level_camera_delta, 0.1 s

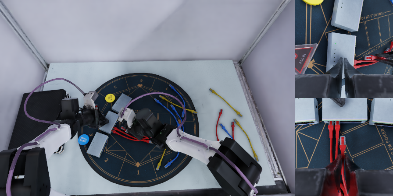R -65 793 255, -73 62 30, 39 1 92, 6. L -178 792 302, 56 65 51, 82 -50 -26, 0. Camera 837, 2 88 47, 100 -2 0

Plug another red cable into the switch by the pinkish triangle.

R496494504502501503494 L496522480488499504500
